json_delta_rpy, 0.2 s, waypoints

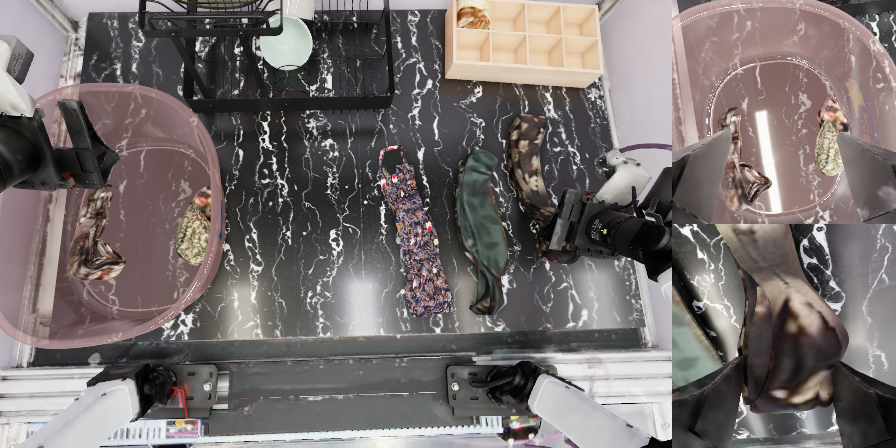R 264 -410 71, 40 -2 -92, -15 -99 -5, 66. L 342 342 253, 69 -6 -72, -8 -100 0, 87. Camera 155 8 718, 19 -2 -98, 0 -100 2

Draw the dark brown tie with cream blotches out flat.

{"right": {"position": {"x": -52.0, "y": -3.4, "z": -31.8}, "rotation": {"roll": -1.5, "pitch": 6.5, "yaw": 1.4}, "grip": 0.30}, "left": {"position": {"x": 0.0, "y": -0.1, "z": 0.1}}}
